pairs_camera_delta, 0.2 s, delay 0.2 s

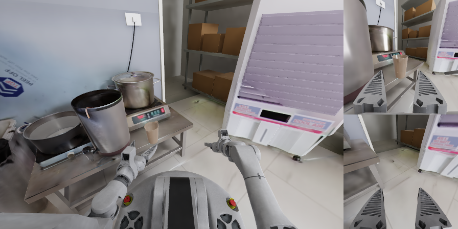R 294 204 867, 5 15 99, 100 1 -5, 118. L -148 164 702, 18 -37 91, 98 10 -15, 119. Base. Camera 615, 0 -84 -54

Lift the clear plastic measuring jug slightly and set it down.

R: position x=+0 y=+0 z=+0 grip=+1 | L: position x=+3 y=-4 z=+16 rotation rx=-0.1 ry=+0.2 rz=+0.0 | base forward=+1 left=+1 turn_left=+0.0
